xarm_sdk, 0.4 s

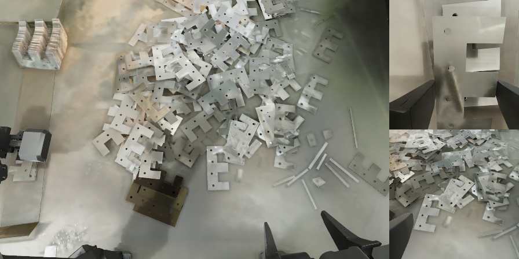R 105 -148 208, 81 16 -56, 18 -98 -2, 86. L 250 384 41, -1 -2 -100, 6 100 -2, 45. Camera 139 6 615, 27 -1 -96, 0 -100 1
right.set_servo_cartesian([104.9, -147.7, 207.7, -178.1, -55.7, 8.7])
right.set_gripper_position(849)
left.set_servo_cartesian([249.6, 384.4, 41.0, -178.9, -0.6, 176.5])
left.set_gripper_position(445)

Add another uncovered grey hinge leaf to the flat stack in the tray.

right.set_gripper_position(850)
left.set_servo_cartesian([236.7, 393.6, 18.9, -179.0, -0.6, 182.2])
left.set_gripper_position(595)
